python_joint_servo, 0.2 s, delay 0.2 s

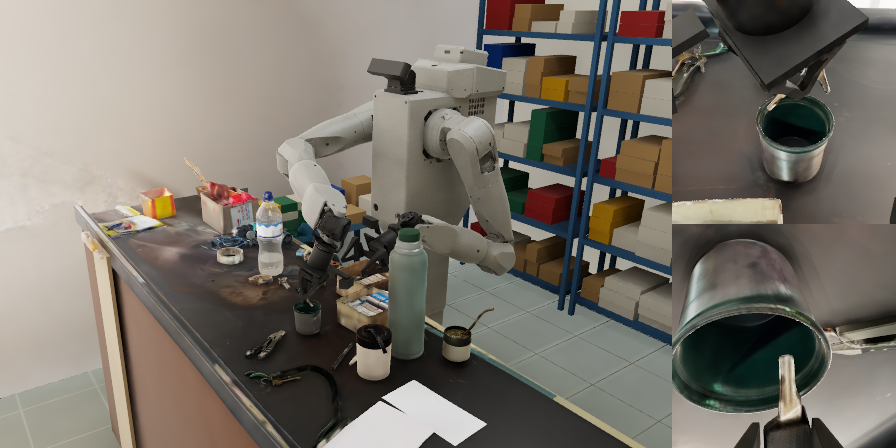R joints -81 7 97 65 24 -43 87, 603 236 111, 30 -21 -93, 83 53 15, 21. L joints -25 3 5 -141 6 47 1, 449 246 161, 94 -1 -35, 0 -100 2, 89. Camera 1366 1490 844, -53 -77 -34, -82 57 0
right.servo_j([-1.421, 0.123, 1.701, 1.128, 0.425, -0.754, 1.513])
right.gripper.move(0.021)
left.servo_j([-0.428, 0.050, 0.089, -2.458, 0.106, 0.822, 0.009])
left.gripper.move(0.089)

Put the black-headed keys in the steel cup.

right.servo_j([-1.375, 0.126, 1.673, 1.119, 0.496, -0.754, 1.522])
right.gripper.move(0.000)
left.servo_j([-0.425, 0.048, 0.084, -2.463, 0.104, 0.831, 0.005])
